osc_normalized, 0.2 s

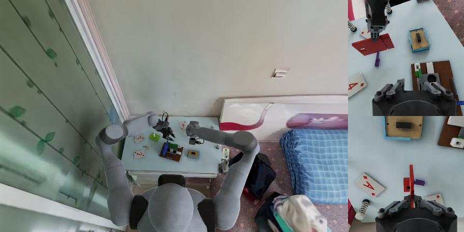R 613 -129 104, 42 -5 -90, 8 100 -1, 8. L 553 21 119, -5 -49 -87, -95 29 -11, 27. Camera -103 -24 1396, 56 3 -83, 3 -100 -2

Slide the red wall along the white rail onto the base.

[-0.085, 0.037, 0.000, -0.014, -0.008, -0.033, 1.00, 0.035, 0.005, 0.012, -0.060, -0.030, -0.018, 0.38]
